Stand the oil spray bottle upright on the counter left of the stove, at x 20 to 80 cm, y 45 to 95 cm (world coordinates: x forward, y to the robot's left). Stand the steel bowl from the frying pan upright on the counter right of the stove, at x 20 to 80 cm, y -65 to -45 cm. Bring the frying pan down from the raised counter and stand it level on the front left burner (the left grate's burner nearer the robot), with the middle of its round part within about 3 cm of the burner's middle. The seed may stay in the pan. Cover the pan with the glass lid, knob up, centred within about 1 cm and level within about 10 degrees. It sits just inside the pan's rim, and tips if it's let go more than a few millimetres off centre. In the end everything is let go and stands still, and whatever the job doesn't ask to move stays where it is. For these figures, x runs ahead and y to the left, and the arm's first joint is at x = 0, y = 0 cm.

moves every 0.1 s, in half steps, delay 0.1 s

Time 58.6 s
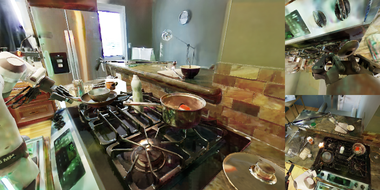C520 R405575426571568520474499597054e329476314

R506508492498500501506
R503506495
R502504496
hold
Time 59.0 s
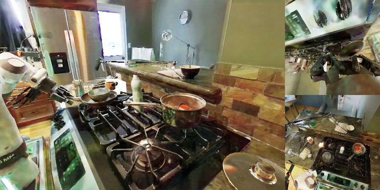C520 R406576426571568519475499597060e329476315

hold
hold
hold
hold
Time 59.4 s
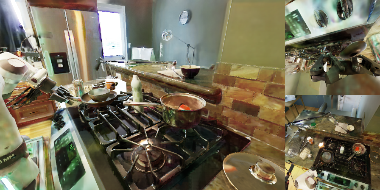C520 R406576425570568519474500597060e329476315

R498482501499500506500
R501466502498500510500
R507432505494502521500
R513408503490502529500
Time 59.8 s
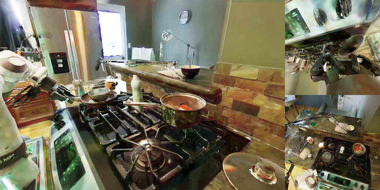C520 R406572427568571520473499596060e331474314

R523406515484506537500
R530414530479506541500e555432545
R540440545475508542500
R548462556473510543500
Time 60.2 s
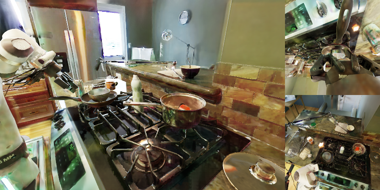C520 R411558430556582514474501597060e338467316

R555480564470510543495
R557490570469510544495
R558492571469510544494
R557490572470508543500
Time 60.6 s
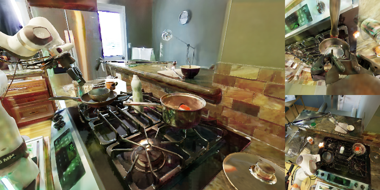C520 R419555437543590504477507597054e346459331

R541492557477506532500
R535492552479504528500
R531492544479504525500
R530490540479504522500
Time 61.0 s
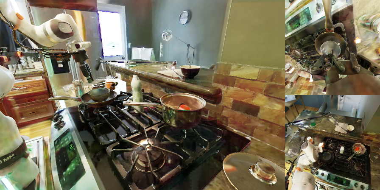C520 R426554445528596494477513597053e363450346

R528488531483504517500
R527488527486506514500
R525490521486506511500
R524490517486508509500
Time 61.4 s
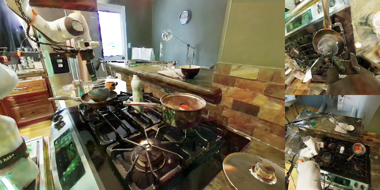C520 R429554450519597488475517595053e377448353

R523490515488508507500
R523490512489508506500
R524490511489508506500
R525490508489508506500
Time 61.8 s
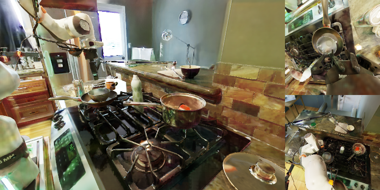C520 R431553454514598485473519594053e389447356

R522490505491510505500
R518492500493510501500
R516492497493510498500
R515492493493508495500
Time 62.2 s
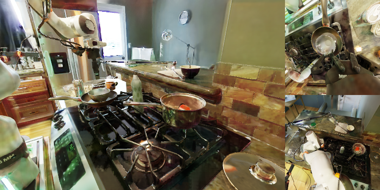C520 R432553455510598484473519594053e396448357

R515492490493508495500
R517492489492508494500
R514494491493506495500
R507496496497504497500
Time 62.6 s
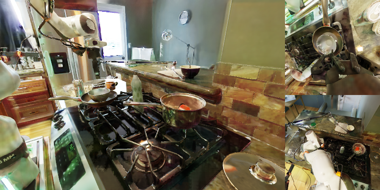C520 R433552454512597481475521594053e398448357

hold
hold
hold
hold
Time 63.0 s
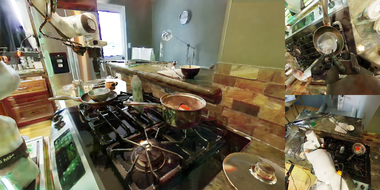C520 R434552454512597480476522595053e400448357

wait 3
R501514494497500503492
R501528489494500502492
R500558482489502506484
R498582478488502510489
R492590481487500513492
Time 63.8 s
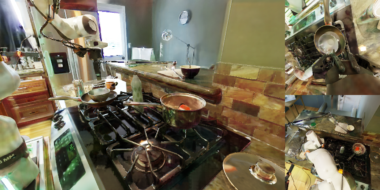C520 R435555452513596477477526594038e403449358

R490594482492500512500
R490594482495500509500
R491570489497500505466
R492546499500500503466
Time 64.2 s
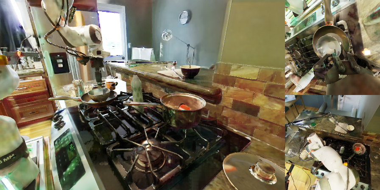C520 R435566448508595471476530592032e413452360

R491526505503500500469
R494516508504498499478
R495512507504498499488
R495512507504498499495
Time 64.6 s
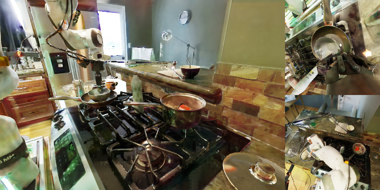C520 R435569448507595470476530592005e416453361

R497512505504500499495
R497512505503500500495
R497512505
R497512505
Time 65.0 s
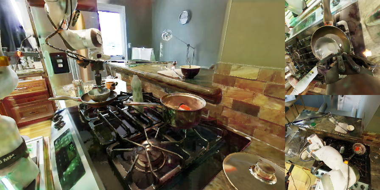C520 R435569448508595470476531592005e415453361

R497512505
R498512504
R498496504
R498478504
R500442500
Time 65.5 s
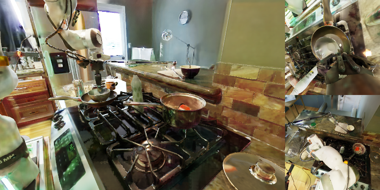C520 R435569448508595470476531592005e414453361

R502408496
R512376477
R523354455
R532356435
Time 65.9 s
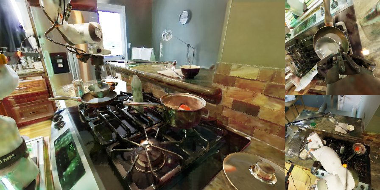C520 R436560449506596473477527593004e407450359

R534368425495494497496
R528396430495494497496
R519420441496496498496
R506452457
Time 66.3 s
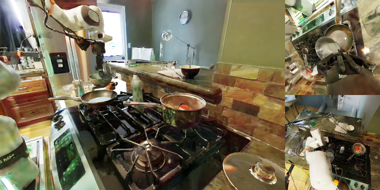C520 R442541441509596473477528593004e389447355

R496476467495498504496
R490490475495496507496
R488496479496496508496
R489494483496498508496
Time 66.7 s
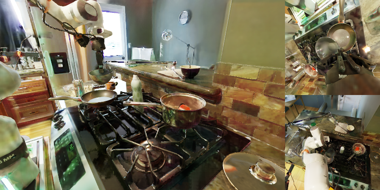C520 R443539439510596473477528593004e383447354

R489492483498498507496
R491492486
R495492491
R499496493
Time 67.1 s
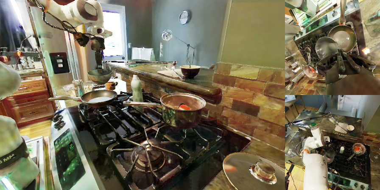C520 R442539438507596473476528593004e382447354

hold
hold
hold
hold
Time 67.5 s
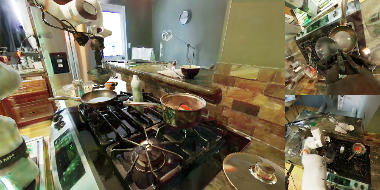C520 R442538437508596472476529593004e381447353

R500502503
R499502506
R499502506
R499502506
R499502506
R501502504
R501500504
hold
R501500504
R501500504
R501500504
R501498504
R501498504
R501498504
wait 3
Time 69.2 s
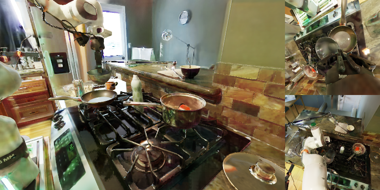C520 R442538437507596472475528593004e381447353

hold
R518502475
R536502450499502498496
R538502448
R545502432
R548502422497498497496
R550502413
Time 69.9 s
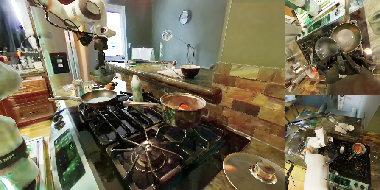C520 R449538431505596471478529593004e381447353

R550500407497496497496
R552500403499496496496
R552500406
R551500404499496496496
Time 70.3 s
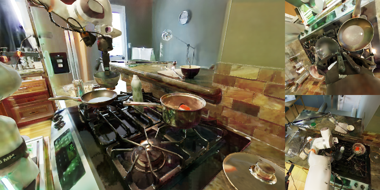C520 R457539419505595470478530593004e378447351

R551500404497496497496
R551500404496496495496
R554500404496496495496
R555500403496496495496
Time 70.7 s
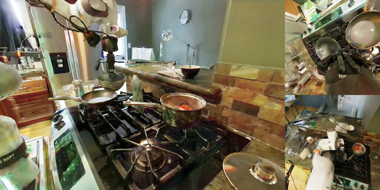C520 R466539407505595470479530593004e376447350

R554498404496496495496
R555498403496494495496
R555498403496494495496
R552498406496494495496
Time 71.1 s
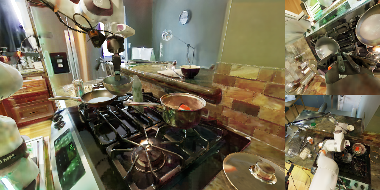C520 R475539395505595469480531593004e376447349

R552498406496494495496
R552500406496494495496
R550500407495494497496
R550502407495496497496
